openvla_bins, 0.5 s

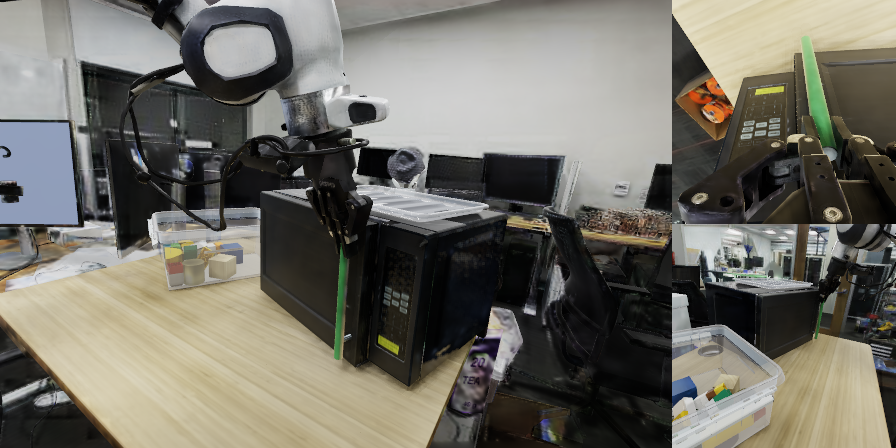R 14 33 481, 19 91 37, -56 -21 80, 16. Camera 363, 6 -97 -23

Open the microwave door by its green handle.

83 129 112 123 163 143 0
